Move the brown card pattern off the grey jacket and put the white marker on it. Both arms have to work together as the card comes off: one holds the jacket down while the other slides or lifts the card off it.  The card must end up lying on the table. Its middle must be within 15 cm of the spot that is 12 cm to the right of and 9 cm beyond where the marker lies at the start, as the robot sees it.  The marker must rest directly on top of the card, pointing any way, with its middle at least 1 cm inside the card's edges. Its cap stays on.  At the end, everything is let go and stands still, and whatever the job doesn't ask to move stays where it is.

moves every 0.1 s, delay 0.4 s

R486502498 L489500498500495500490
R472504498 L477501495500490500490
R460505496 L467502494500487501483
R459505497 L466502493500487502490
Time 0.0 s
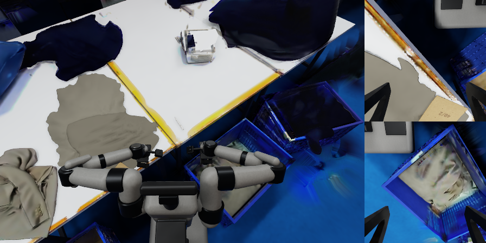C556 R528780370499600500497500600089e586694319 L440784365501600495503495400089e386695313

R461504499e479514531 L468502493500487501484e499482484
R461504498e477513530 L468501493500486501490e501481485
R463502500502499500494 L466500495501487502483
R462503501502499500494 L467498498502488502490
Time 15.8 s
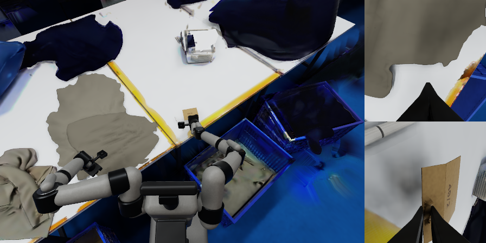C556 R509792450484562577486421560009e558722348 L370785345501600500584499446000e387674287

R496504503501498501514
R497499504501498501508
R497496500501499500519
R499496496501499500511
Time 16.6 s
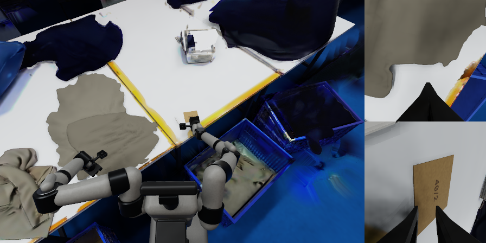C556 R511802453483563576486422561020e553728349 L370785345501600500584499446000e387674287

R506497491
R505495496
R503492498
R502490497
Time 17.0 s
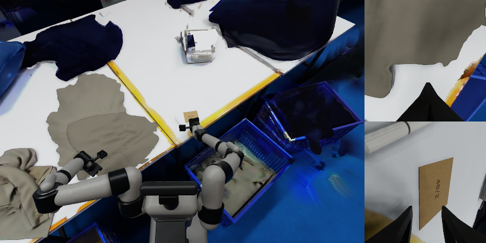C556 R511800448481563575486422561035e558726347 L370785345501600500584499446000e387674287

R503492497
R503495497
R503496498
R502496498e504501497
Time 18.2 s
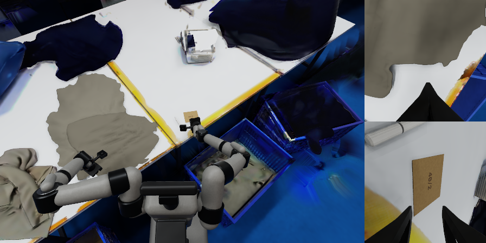C556 R512793445481562576486422560035e563722345 L370785345501600500584499446000e387674287

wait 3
R496499499497505505500
R492499498494509511500
R487498498492511515500
R487498498492511514500
R485499497492510514500
R483499497492510515500
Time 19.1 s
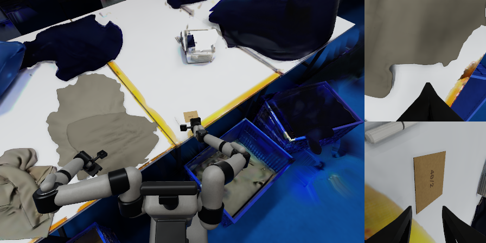C556 R513794444482563576488422562035e564722345 L370785345501600500584499446000e387674287

R485500497492511515500
R485500497492511514500
R484500498492510514500
R483500498492510515500
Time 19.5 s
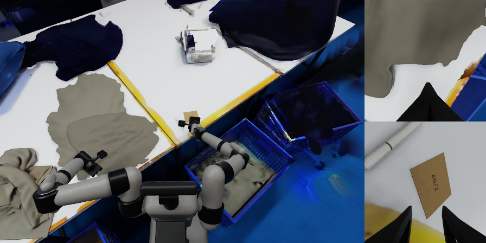C556 R509793444482568571516431571035e563725345 L370785345501600500584499446000e387674287

R484500498493511515500
R484501497492511514500
R485501497492511514500
R485500498493511514500
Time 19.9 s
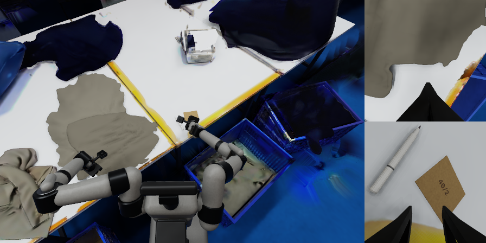C556 R505793443479573565539445574035e560730345 L370785345501600500584499446000e387674287

R485501498493511514500
R484503497493511514500
R489501499496506509500
R491502499496505508500
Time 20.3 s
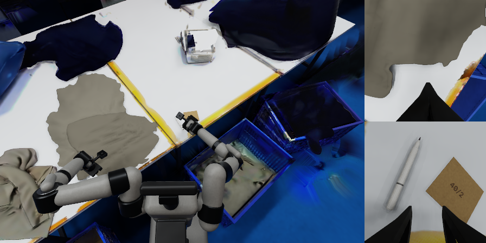C556 R500794442475576559559464572035e557735345 L370785345501600500584499446000e387674287

R492501499495507509500
R491501499495508509500
R493502498497504505500
R495502499497504504500
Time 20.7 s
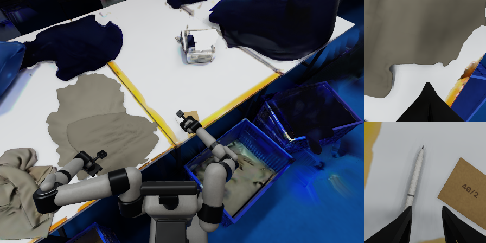C556 R496794441470577556572479567035e554740345 L370785345501600500584499446000e387674287

R496501500496505506500
R493501500496506507500
R492502499496506507500
R495502499497504504500
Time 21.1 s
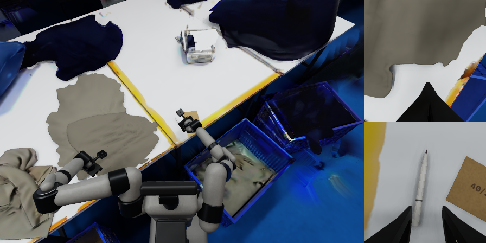C556 R494795440467577554578490562035e551743344 L370785345501600500584499446000e387674287

R497501499
hold
hold
hold
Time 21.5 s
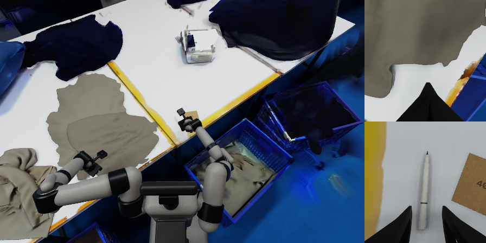C556 R492795440465577553582499557035e549745344 L370785345501600500584499446000e387674287

R492504509500504501500
R486508518501506501500
R484509520501504501495
R485506519502501501495
R492504515502500500494
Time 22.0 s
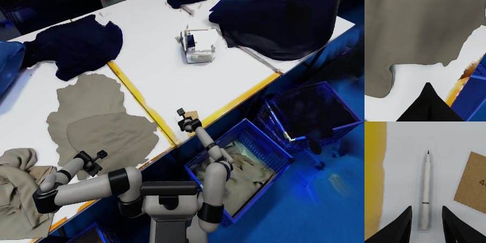C556 R492796440465578552583500555035e547745345 L370785345501600500584499446000e387674287

R493505508
R496504505
R498503504
R498501503
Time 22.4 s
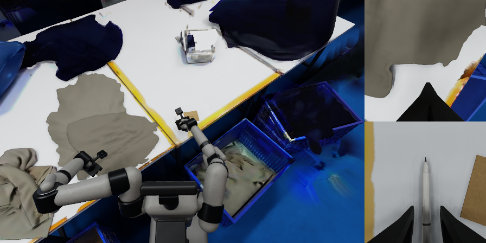C556 R488801445468578553586501550030e539745348 L370785345501600500584499446000e387674287

R498500503
R497499503502499501472
R498498502502499501472
R498498502501499501485
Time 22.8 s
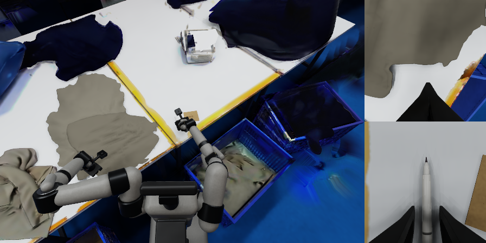C556 R487805447469579553586500551029e537744349 L370785345501600500584499446000e387674287

R498498502501499501491
R498498502501499501491
R501499501501500500491
R500495501
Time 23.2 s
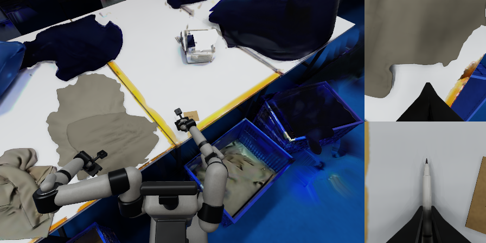C556 R487805447468578554586500551010e536744349 L370785345501600500584499446000e387674287

R500491501
R500483500
R502478499
R503484501
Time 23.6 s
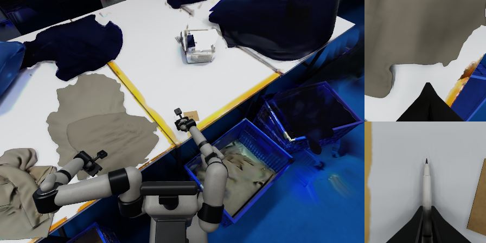C556 R486805447467577554586501551010e536744349 L370785345501600500584499446000e387674287

R503492502
R504500500
R504501499
R503501499
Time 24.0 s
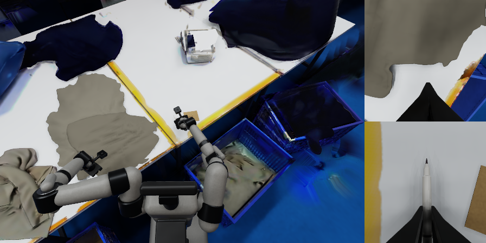C556 R485799447466577554585501552010e538743349 L370785345501600500584499446000e387674287

R503501499
R502501499
hold
hold
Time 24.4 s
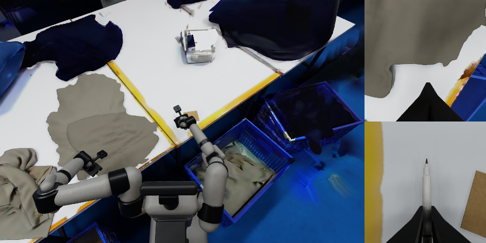C556 R485797448466576555585501552010e538743349 L370785345501600500584499446000e387674287

hold
hold
R512500507500505500491
R524500514500509500491
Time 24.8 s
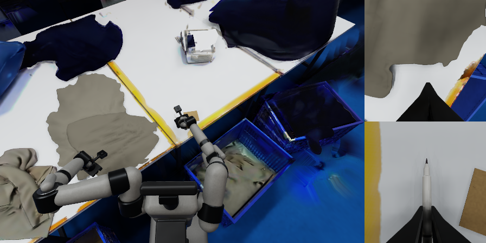C556 R486798448467577555586500552010e538743349 L370785345501600500584499446000e387674287

R530501517500511500491
R528501517500511500491
R523499519501511500491
R520499519502509500491
R512499513502506500491
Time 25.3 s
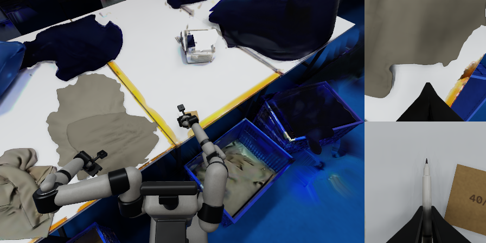C556 R493799451472578556590501544010e538742350 L370785345501600500584499446000e387674287

R509501510501503500491
R508502510501502500491
R508502510e492495504
R503500508502500500491e492497503
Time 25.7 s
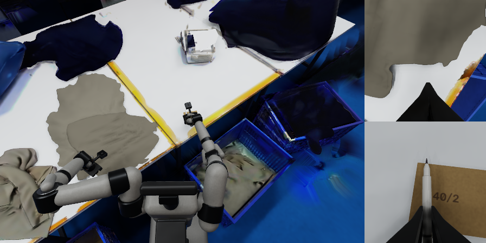C556 R504800457480578559595501530010e535740352 L370785345501600500584499446000e387674287

R499501506
R500502504501500501491
R498500504
R496498505
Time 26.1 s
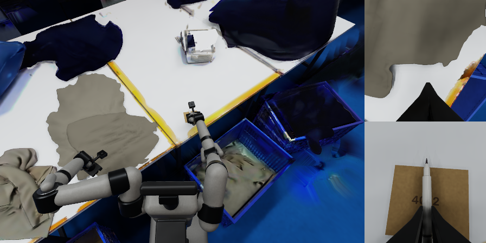C556 R510801460484578561597499526010e534738353 L370785345501600500584499446000e387674287

R495500504
R495502502
R496501502
R496500503
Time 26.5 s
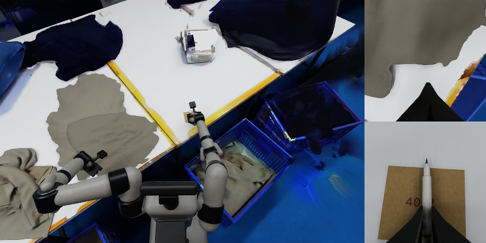C556 R511803461485578561597500525010e533737354 L370785345501600500584499446000e387674287

R496501502
R495500502
R495500501
R496500501
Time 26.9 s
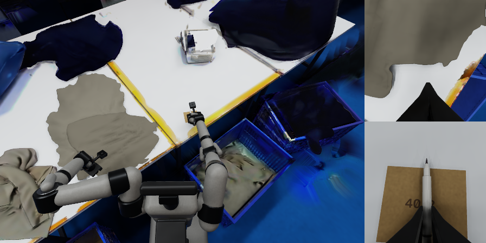C556 R511804461485578561597499525010e532737354 L370785345501600500584499446000e387674287

R496499501
R496498502
R496499501
R496500501
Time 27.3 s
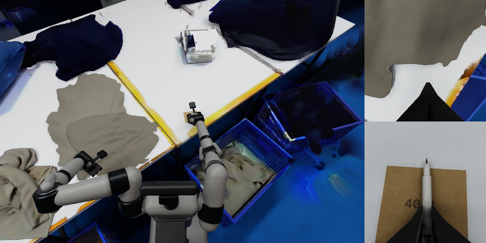C556 R511804462485578561597499525010e531736355 L370785345501600500584499446000e387674287

R498499501
R498500500
hold
hold
R501499500500500500515
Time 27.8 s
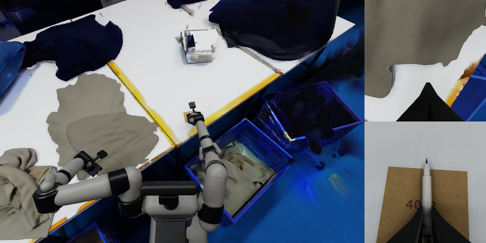C556 R510804462484577562597500525010e531736355 L370785345501600500584499446000e387674287

R500499500500500500515
R500499500500500500514
hold
hold
hold
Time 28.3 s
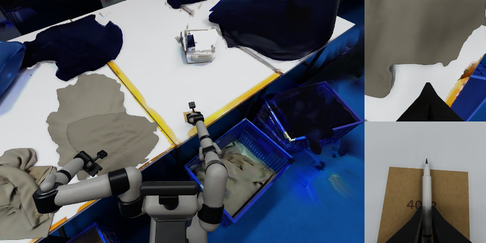C556 R510804462484577562597500526010e531736355 L370785345501600500584499446000e387674287

hold
R501496498499501500507
R502492495499501500507
R505483489
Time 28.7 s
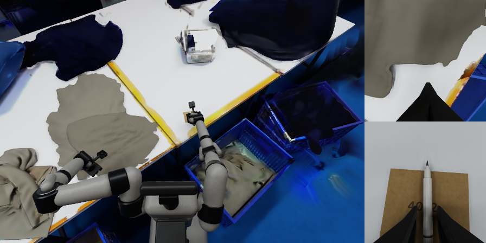C556 R510804462483577562597500526023e531736354 L370785345501600500584499446000e387674287

R509479483
R512477480
R512476480
R510475480
R509474481e504519486
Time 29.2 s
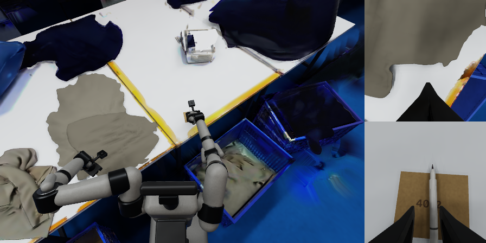C556 R508797460482576562597502526029e535740352 L370785345501600500584499446000e387674287

R507487488e498514490
R504500495
R497506497
R498503498
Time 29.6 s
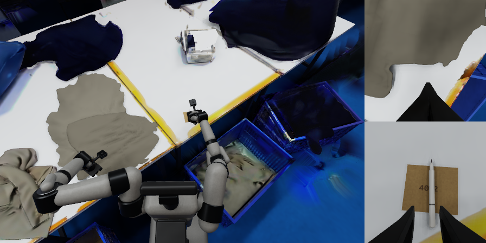C556 R510787453482577561596501526029e542745347 L370785345501600500584499446000e387674287

R498501499
R498502499
R499502499
hold
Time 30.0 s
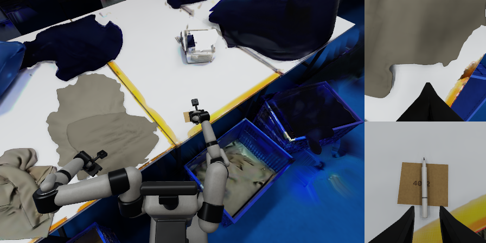C556 R514783451485577562597500524029e543748345 L370785345501600500584499446000e387674287

hold
hold
hold
hold
